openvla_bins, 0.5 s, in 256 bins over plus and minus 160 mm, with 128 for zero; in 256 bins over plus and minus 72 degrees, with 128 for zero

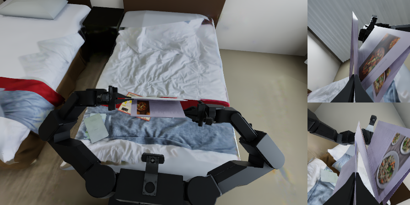R 120 44 716, -100 -4 -7, 5 -96 -26, 2. L -96 -16 697, 100 2 6, -2 100 0, 1. Camera 1152, 3 -57 -82

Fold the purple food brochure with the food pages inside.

128 128 128 128 128 128 0 128 128 127 128 128 128 0
